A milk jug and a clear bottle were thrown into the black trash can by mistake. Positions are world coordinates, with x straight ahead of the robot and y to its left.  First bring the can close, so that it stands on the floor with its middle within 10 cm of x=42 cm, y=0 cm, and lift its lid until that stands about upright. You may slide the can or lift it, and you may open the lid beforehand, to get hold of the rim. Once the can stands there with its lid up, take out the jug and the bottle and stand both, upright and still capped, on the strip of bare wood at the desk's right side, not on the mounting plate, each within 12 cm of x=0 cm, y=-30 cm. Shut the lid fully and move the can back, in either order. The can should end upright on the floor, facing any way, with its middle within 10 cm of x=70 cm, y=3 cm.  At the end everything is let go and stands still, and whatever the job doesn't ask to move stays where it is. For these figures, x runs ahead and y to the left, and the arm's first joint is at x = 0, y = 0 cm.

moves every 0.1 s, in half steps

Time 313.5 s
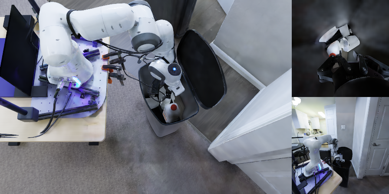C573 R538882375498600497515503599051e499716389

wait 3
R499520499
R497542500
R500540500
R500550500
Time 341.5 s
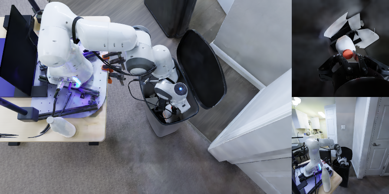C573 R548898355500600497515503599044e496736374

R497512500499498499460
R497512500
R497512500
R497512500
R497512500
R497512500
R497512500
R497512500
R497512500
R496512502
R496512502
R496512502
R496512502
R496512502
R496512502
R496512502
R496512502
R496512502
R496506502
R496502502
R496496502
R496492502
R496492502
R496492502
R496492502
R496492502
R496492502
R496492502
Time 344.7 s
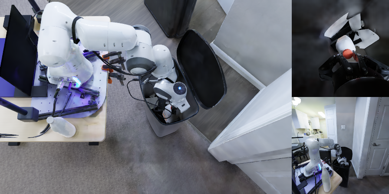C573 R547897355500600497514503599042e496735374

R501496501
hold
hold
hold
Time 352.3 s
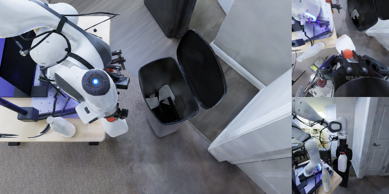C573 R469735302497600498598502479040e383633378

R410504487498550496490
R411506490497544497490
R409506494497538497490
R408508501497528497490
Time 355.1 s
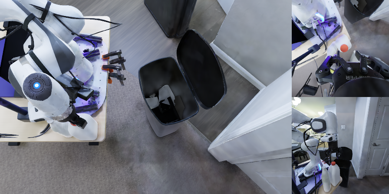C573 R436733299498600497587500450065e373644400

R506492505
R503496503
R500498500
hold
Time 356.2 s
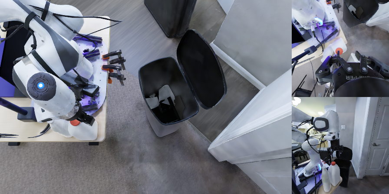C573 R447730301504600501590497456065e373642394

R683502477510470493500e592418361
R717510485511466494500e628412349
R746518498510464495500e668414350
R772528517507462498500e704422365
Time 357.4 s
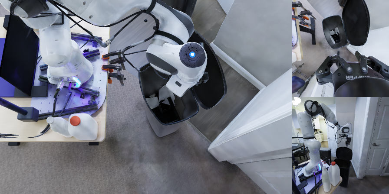C573 R548739340512598513599487509065e437627370

R687582675486466489500e660550601
R675586697483466486500e648562623
R650588691480468486500e627568633
R618582655481474488500e600566621
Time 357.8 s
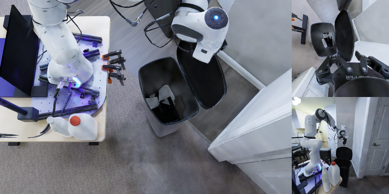C573 R571749377516598513594481528065e455633384

R587566603483480489500e572558598
R561544546486488492500e547544566
R539524496488496492500e529528536
R526512467491502495500
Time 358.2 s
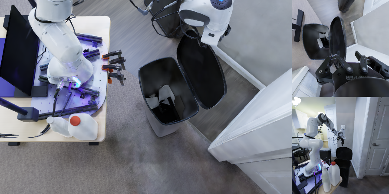C573 R579756393517598511591480537065e462639395

R517506456493504496500
R511506456493504496500
R509508462494504497500
R506510464494504497500
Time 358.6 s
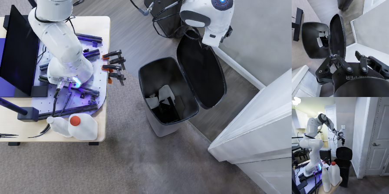C573 R580755391518598510591480537065e463640395

R505510472494502497500
R504508481
R503506491
hold
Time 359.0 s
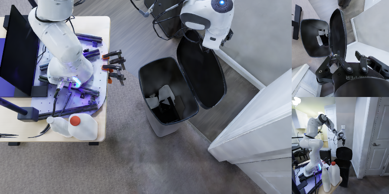C573 R581757387519598507591480537065e464640396

hold
R497498503
R496498502
R497498500
R497498500
R497498500
R497498500
R496498502
R496498502
R502524504503502500491
R504548507503502500491
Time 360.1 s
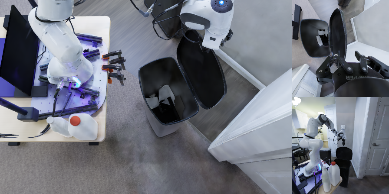C573 R581757388519598507591480536059e464641396

R510568510500500500490
R516580507
R520582505
R523576502
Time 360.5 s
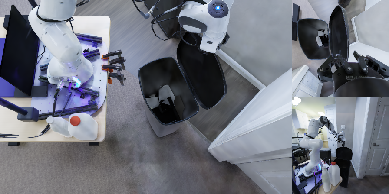C573 R581767389519598507591480536053e468644399

R526558502
R526542502
R526526502
R524516503
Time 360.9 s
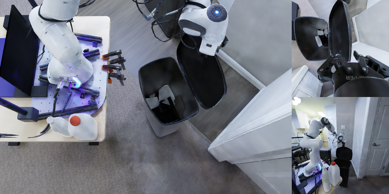C573 R581773389519598506591480536053e471648400

R521512504504500498460
R519510504504500498460
R517510502503500500460
R516510504503500500460
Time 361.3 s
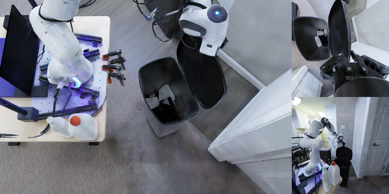C573 R582773389519598507591480536028e471648400

R516510504503498500468
R510512501501500501477
R504512498501500501486
R499510499500500503489
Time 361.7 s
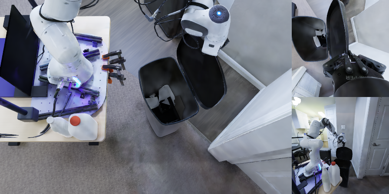C573 R585773390520598508590478537011e473649400

R494508495500502503489
R493508493500502503489
R491508495
R491508495
R491508495
R491508495
R497500494500502500490
R500492494500502497490
R511476494503504491490
R520462494504504487490
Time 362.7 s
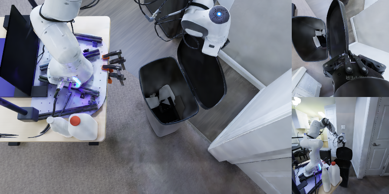C573 R585773389521597508591478535011e473649399

R544456494505508486490
R566452499504508484490
R591454508502508486490
R612454518502508486490
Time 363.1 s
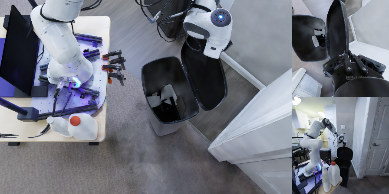C573 R590773387523597508592475532010e475651399

R624454529502508489490
R631450538502504489490
R634448547502502489490
R636444557501498487490
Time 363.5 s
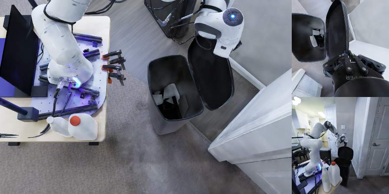C573 R599775389523597508592476530010e481658400

R634444565502496489490
R632442572501494490490
R626446577500492492490
R617448574498492493490
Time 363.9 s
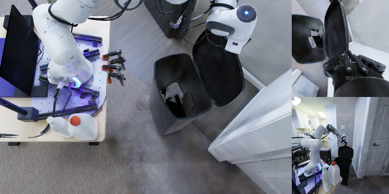C573 R612777396520597510591477534010e488670400

R603446566497492492490
R591446561497494492490
R580444555497494492490
R571444553497494492490
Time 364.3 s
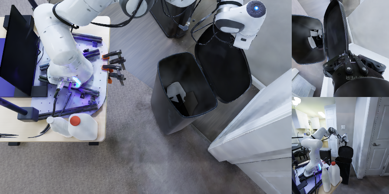C573 R619779402518598510590480538010e493680399

R564442549498496490490
R558442543498498490490
R554440542498498490490
R551438542498498490490
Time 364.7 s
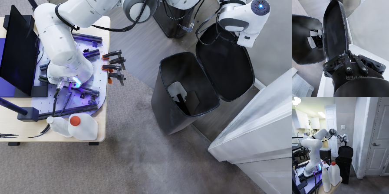C573 R622780404517598510590480540010e495685398

R551438542498498490490
R549436544498498490490
R545436540498498487490
R541434535498500487490
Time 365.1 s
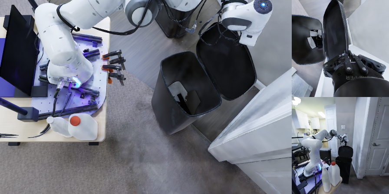C573 R624781406516598511589481541010e496689397

R538434533498500487490
R535432530500500489490
R535432527500500489490
R533432526500500489490
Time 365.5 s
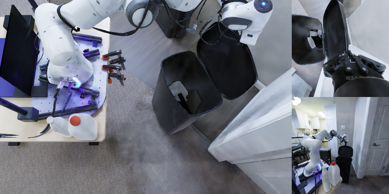C573 R625780407517598510589480542010e497690397

R532434524500502489490
R526444522501502490490
R516458515500502494490
R503478506
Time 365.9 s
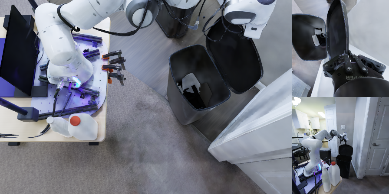C573 R630772411523597510588475541011e497690397

R493496496
R484512488497498506490
R480520484497498506490
R480520484497498506490
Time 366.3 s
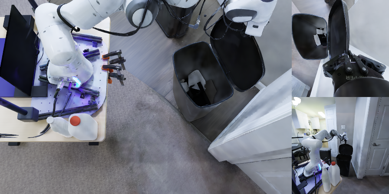C573 R631770412524596511588474540011e497690397

R480520486497498506490
R480520489497498506490
R481522491497498506490
R483522492497498506490
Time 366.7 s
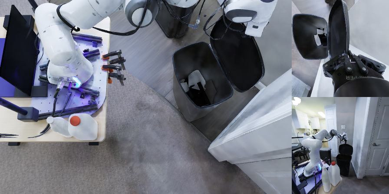C573 R631769411524597511588474540011e496689397

R484522493497498506490
R486522495497498506490
R487522493
R489522495
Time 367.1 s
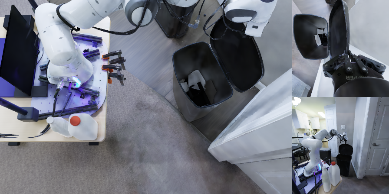C573 R630769411523597511588474541011e496688397

R489522495
R494512497499498504529
R500500500499498504529
R481508491504502501531
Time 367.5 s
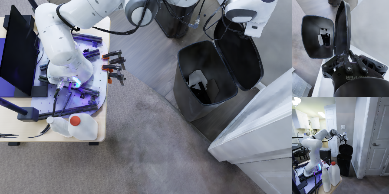C573 R627771410519598510588478542024e496687397

R494500495507506496523
R479500494515510490514
R465494497519510485507
R445490498525508485500
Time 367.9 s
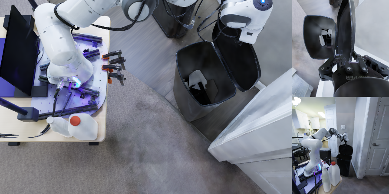C573 R622774405519597512589478540043e493680398

R429484494525506485500
R423476488524504487500
R422474484525504485500
R427474481525504482500
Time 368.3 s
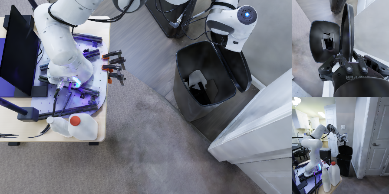C573 R610776403519596521589474539044e488667398

R433480478526504481507
R440486471525504479507
R448494465523504481511
R456498459521506481505
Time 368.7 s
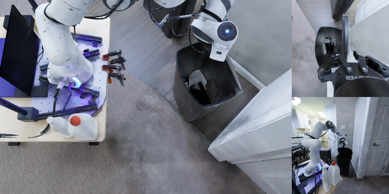C573 R592779400520592534586467539054e481655392

R465506459519506482509
R472512457518508481500
R479518455516508480508
R484522452515510481500
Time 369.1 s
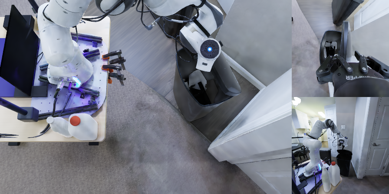C573 R579785397521587544583461538063e479651386

R490528449514510483509
R496534449514510483505
R500540450514510483509
R504544452515510484500
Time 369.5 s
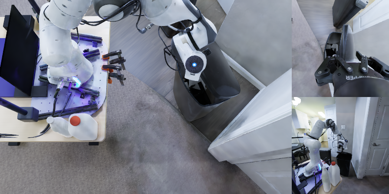C573 R569792394522583550581455538071e479651382

R510554452514510485508
R515564451514510485500
R521574451511512486509
R524582451508512486505
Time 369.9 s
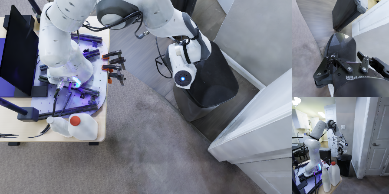C573 R561800392524578558578449536079e482654377

R528588452505514486508
R531592452502514486500
R534596452502516486500
R538598451501516484500
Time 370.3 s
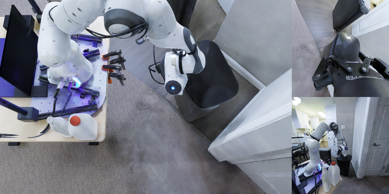C573 R554813390527574561576444535087e488661373

R547602450501516484500
R551606449501516484500
R555606450500518486500
R559608451500518486500
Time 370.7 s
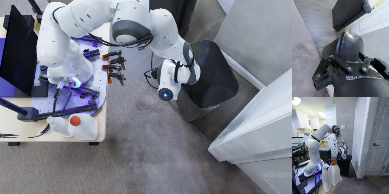C573 R551824389530572563573441533087e492669371

R556602452498516487500
R552596450498516487500
R532552442498516490500
R512508435497516492500
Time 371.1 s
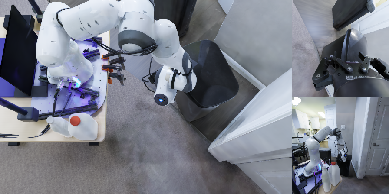C573 R549834388532569564571437532087e496678368

R502450431496518493500
R493404428494518495500
R495366432494518495500
R497344436494516495500
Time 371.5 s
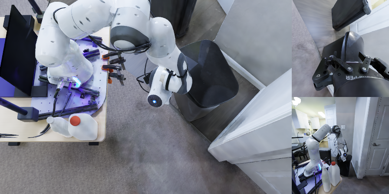C573 R543823384535569564570436531087e491668366

R507380446494514497500
R517426453496514499500
R525468455496514502500
R533496457496514504500
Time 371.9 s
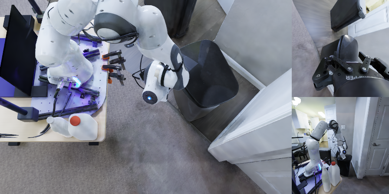C573 R539810383536568564569434531087e483656366

R538508454496514504500
R542510452496514504500
R544508456496512502500
R539510468496508502500
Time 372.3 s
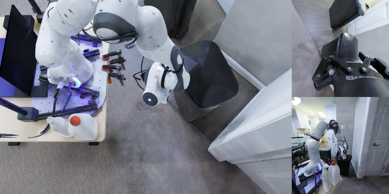C573 R541809380538568562571435528087e483655366

R526512481496504502500
R512514493
R503512497
R499508501
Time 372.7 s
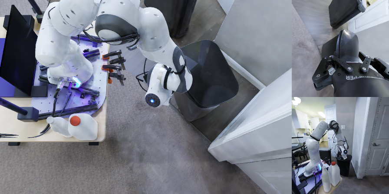C573 R544811377539570561572436528087e484657366

R497502503
R499498504
R499494504
R499494504
R499494504
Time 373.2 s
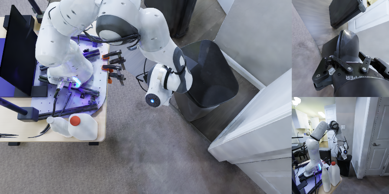C573 R544812377538570561572436528087e485658366

R500494503
R499494501
R500494500
R500494500
R499496501
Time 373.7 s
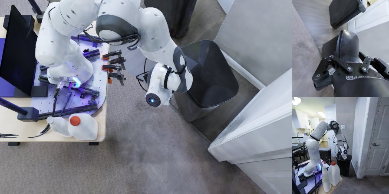C573 R545811377538570561572436528087e484657366

R497496500
R496498502
R496498502
R494500500
R494500500
R496500502
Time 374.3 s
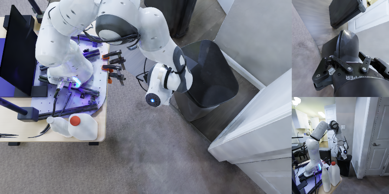C573 R544811377538570561572436528087e484657366

hold
hold
hold
hold
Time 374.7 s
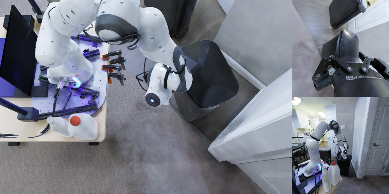C573 R544811377538570561572436528087e484657366

hold
hold
hold
hold
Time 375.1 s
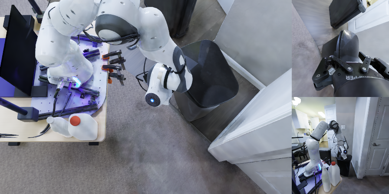C573 R544811377538570561572436528087e484657366

done
